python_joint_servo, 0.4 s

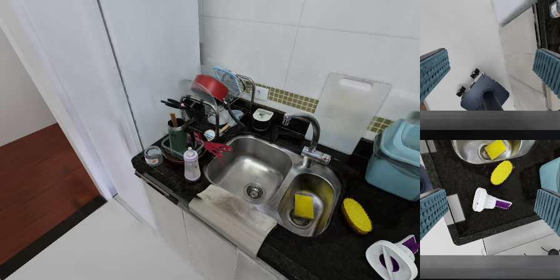R joints 51 -4 -110 101 123 -20, 349 -499 426, 30 1 -96, 61 -77 18, 84. L joints -54 -3 -110 78 -124 119, 355 495 425, 31 0 -95, 62 -76 20, 84. Torso joints 378. Base. Head 0 39. Camera 106 -1 721, 77 1 -63, 0 -100 -1
right.servo_j([0.896, -0.066, -1.913, 1.763, 2.139, -0.356])
right.gripper.move(0.084)
left.servo_j([-0.938, -0.057, -1.922, 1.361, -2.165, 2.076])
left.gripper.move(0.084)
torso.move(0.378)
base.move(0.000, 0.000, 0.000)
head.move(0.000, 0.685)

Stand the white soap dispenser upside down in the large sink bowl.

base.move(0.017, -0.012, 0.035)
